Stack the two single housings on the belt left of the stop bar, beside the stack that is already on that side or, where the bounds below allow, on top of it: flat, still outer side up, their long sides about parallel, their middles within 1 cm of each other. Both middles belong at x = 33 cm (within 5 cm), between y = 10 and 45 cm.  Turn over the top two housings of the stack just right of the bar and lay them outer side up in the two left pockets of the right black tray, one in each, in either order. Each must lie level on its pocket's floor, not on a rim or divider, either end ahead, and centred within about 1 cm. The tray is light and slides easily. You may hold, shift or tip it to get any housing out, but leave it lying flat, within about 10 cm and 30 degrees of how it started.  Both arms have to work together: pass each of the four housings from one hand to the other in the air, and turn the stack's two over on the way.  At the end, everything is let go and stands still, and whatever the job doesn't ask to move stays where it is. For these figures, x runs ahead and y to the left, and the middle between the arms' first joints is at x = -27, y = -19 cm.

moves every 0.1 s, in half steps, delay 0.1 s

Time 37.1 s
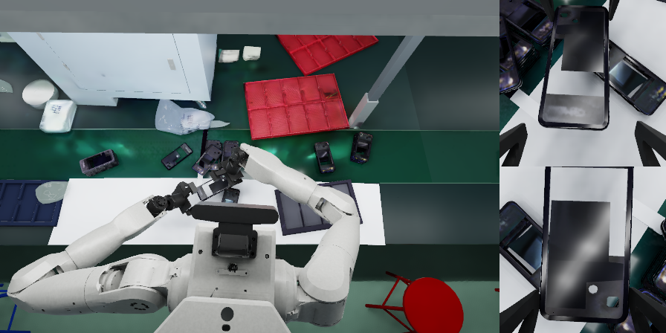C569 R473824358465591477448501585073e582774309 L445818339558571540553503415089e341747243

hold
hold
hold
L504508508502506500500
L509516514504508500500
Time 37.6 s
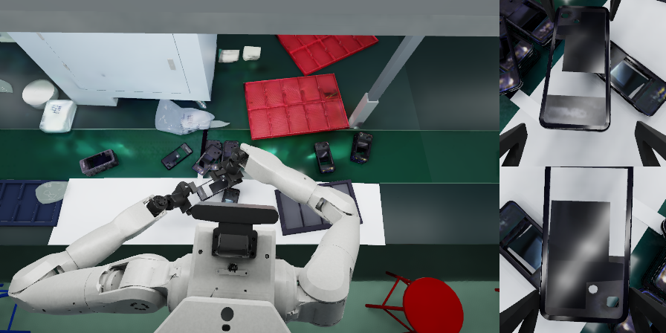C569 R474824358465591477448501585073e582774309 L446818339558571539553504415089e341748243

L509514521506506498500
L509506521506504498500
L505502514
L507504510
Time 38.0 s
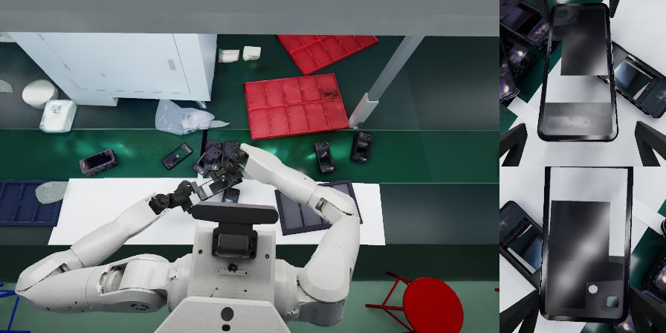C569 R474824358465591477448501585073e582774309 L447821342560570538549505413089e343752245

L508506508
L510510505
L510510507
L506506506
